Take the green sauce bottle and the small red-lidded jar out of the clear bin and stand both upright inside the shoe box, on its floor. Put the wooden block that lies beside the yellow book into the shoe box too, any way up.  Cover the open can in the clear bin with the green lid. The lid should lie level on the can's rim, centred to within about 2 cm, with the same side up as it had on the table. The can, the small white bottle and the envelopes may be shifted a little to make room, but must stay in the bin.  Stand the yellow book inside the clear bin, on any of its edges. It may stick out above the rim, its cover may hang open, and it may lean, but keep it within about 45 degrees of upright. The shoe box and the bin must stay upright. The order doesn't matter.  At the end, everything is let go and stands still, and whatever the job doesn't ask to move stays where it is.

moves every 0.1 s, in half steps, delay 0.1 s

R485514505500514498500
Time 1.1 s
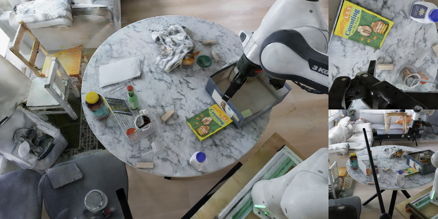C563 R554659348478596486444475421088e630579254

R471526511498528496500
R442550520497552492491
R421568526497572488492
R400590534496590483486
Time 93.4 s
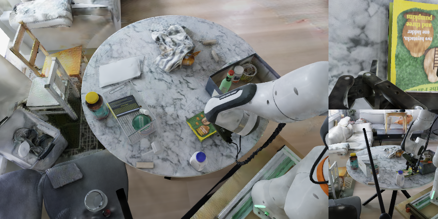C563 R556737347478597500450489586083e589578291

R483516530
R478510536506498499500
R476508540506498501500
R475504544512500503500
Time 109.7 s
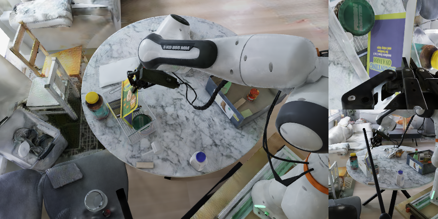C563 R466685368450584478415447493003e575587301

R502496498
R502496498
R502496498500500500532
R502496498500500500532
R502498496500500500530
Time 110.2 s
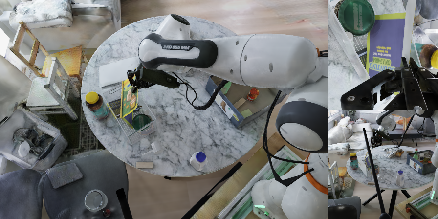C563 R466685368450583478416447493009e575586301

R502502496500500498521
R502506496498500498512
R502508498
R502506500
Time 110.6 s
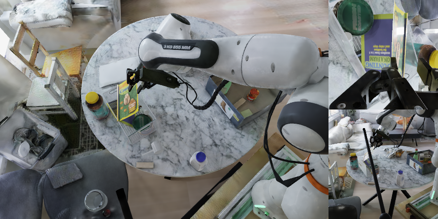C563 R466684367449583478416447492035e575586300

R500504500
hold
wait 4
R509484507
R521464510
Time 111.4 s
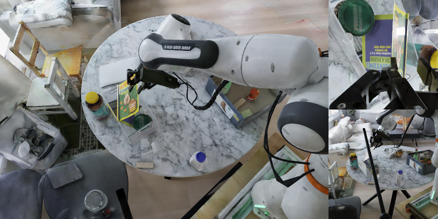C563 R466685367450584478415447493035e575586300

R535442516
R544422519
R558402518500500500515
R567388515500500498515
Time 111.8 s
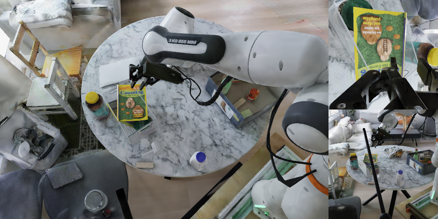C563 R470678369449583478416447493036e578584299

R565394509500502498522
R560406506500502498513
R542440500500502498510
R526470499
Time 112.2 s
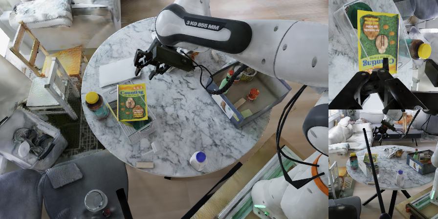C563 R477663371448583478416446493058e584581295

R516494498
R512506497
R512506499
R510504499
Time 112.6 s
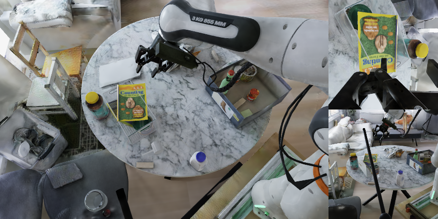C563 R479661371448583478416446493060e586580293

R508500501
R506498501
R504496498
R502496498
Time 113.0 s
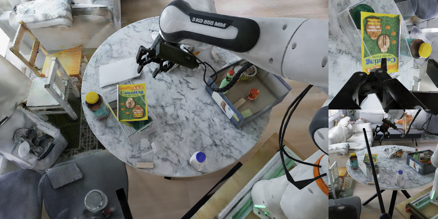C563 R480661371449583478415447493060e586580294

R502496498
hold
hold
hold
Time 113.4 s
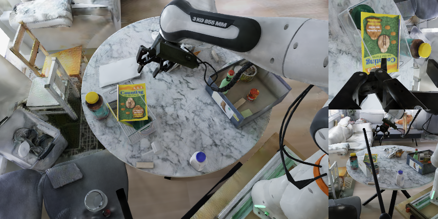C563 R480661371449583478415447493060e586580293

hold
hold
hold
hold
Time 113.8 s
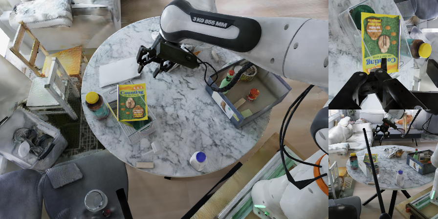C563 R480661371450583478415447493060e586580293

hold
hold
hold
hold
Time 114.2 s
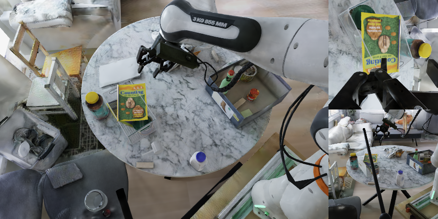C563 R480661371450583478415447493060e586580293

hold
hold
hold
hold
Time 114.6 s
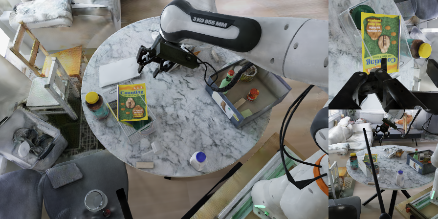C563 R480661371450583478415447493060e586580293

done
